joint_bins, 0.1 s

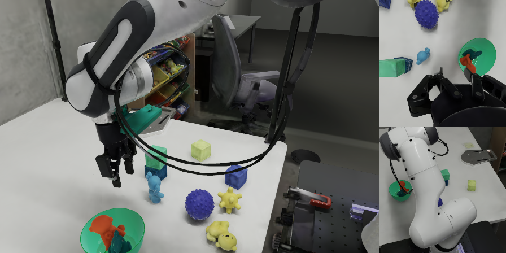R joints 18 44 -21 -98 24 129 -17, 628 14 154, -15 7 -99, -5 100 8, 62. Camera 242 506 644, 33 -81 -49, -93 -38 0

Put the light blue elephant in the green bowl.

129 126 125 122 131 134 137 180
